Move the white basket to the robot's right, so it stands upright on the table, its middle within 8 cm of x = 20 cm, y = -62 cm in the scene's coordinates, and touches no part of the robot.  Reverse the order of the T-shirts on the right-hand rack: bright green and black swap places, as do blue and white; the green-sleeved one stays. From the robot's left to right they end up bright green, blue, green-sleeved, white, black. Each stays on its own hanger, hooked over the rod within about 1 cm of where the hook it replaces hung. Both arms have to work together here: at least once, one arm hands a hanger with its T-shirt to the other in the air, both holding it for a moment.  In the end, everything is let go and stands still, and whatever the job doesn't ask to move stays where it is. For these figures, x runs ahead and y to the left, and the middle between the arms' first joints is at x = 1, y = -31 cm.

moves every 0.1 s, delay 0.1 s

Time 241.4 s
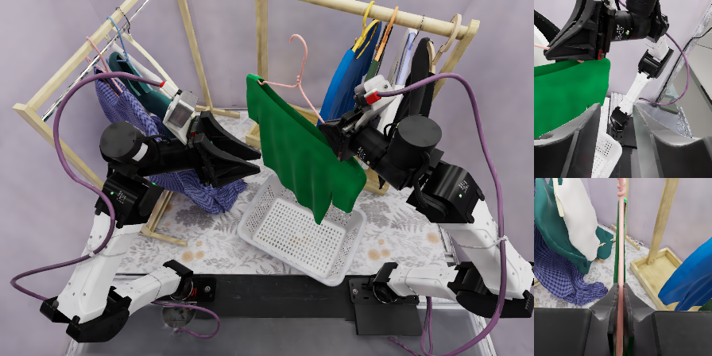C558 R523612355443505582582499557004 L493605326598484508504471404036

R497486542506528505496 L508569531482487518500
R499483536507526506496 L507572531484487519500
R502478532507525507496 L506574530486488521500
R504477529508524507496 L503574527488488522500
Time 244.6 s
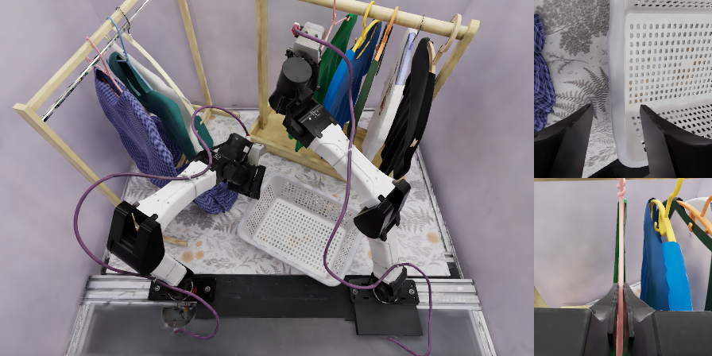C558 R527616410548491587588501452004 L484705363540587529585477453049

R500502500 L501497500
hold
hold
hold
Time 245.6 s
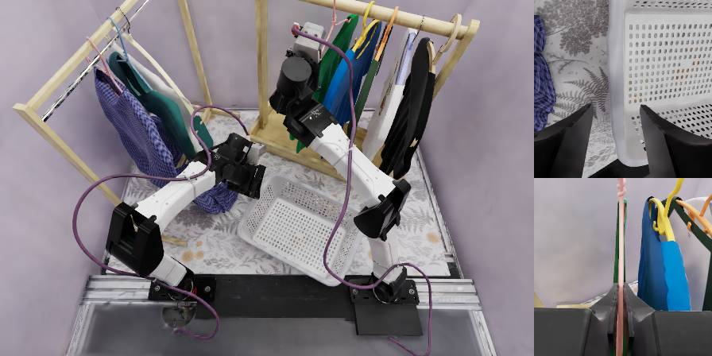C558 R529617411549492587587498451004 L484704363540587530585477453049

R509511520500498502496
R507514522500497503496
R501519519498497504496
R497524516496496504496
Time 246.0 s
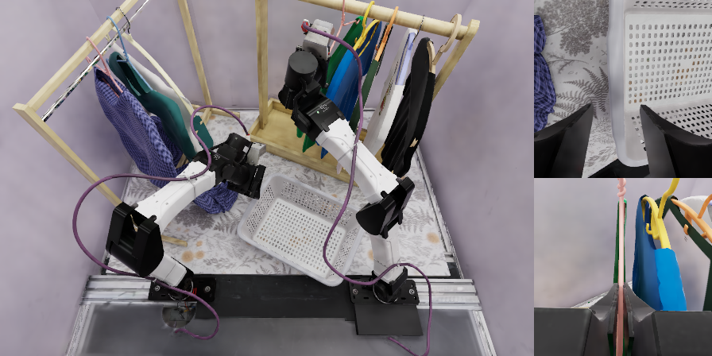C558 R534619415551493586586497449004 L484704363540587530585477453049

R493521511496496503496
R493517508498497504496
R496511505500498506496
R498506504501499506496
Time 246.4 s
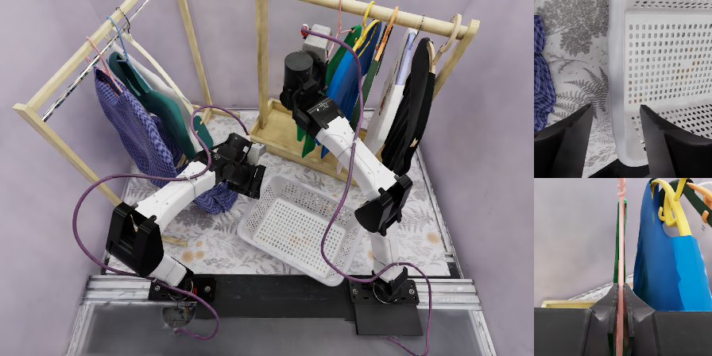C558 R534626418549498587587494451004 L484704363540587530585477453049

R498507503502499505496
R498508503502499504496
R498508503502499504496
R499507501502499504496
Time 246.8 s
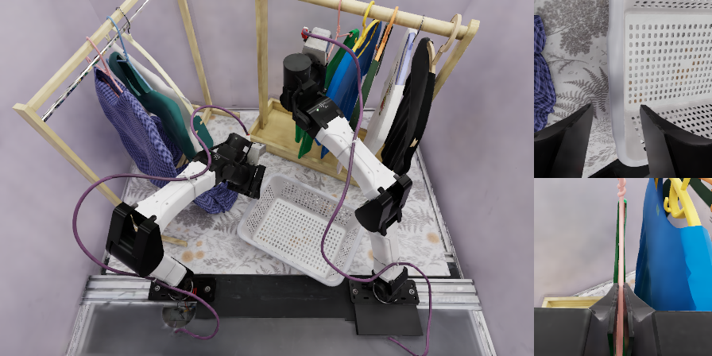C558 R534630419549500587587495451004 L484704363540587530585477453049

R501502499503500504496
R502502498502500503496
R503501498
R503500497
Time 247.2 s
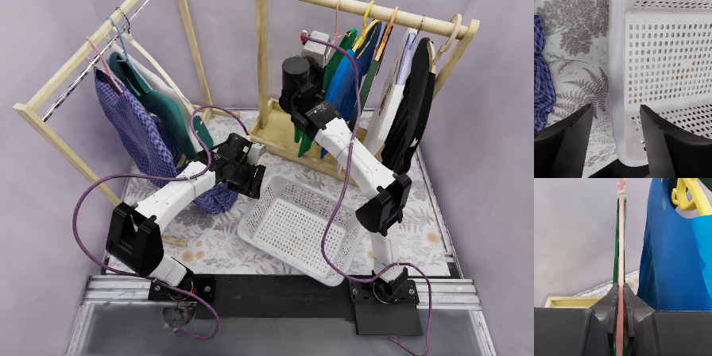C558 R533631420548500588588497452004 L484704363540587530585477453049

R503500497
R503500497
R503500497
R503500497
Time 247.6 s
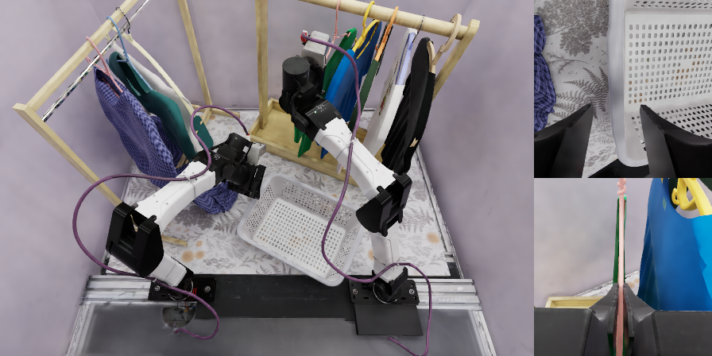C558 R533631420548500588588497452004 L484704363540587530585477453049

R502500497
R502500498
R502500498
R502500498
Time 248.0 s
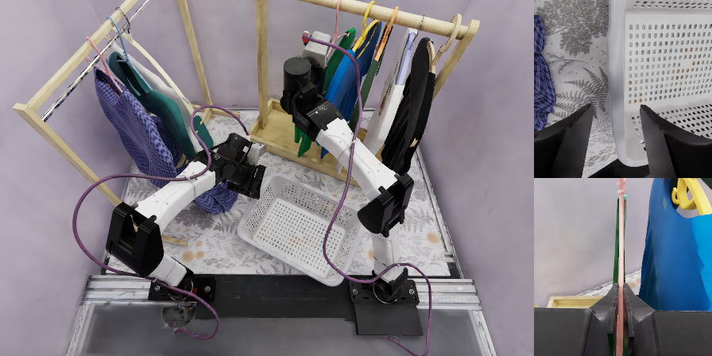C558 R533631420547500588588498453004 L484704363540587530585477453049

R502500499
hold
hold
R501500499500501500517
R501501499500501500517
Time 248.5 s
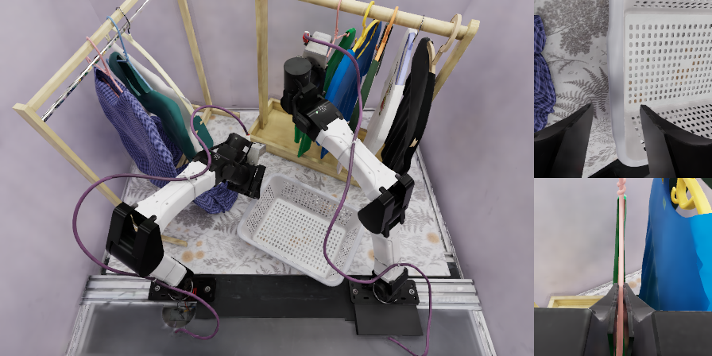C558 R533631420547500588588499453004 L484704363540587530585477453049

R499497493499502499515 L503506503501499499500
R495492488 L507512505503499498500
R487477483503499498500 L509526503
R480461480509497499500 L509540499501499500500
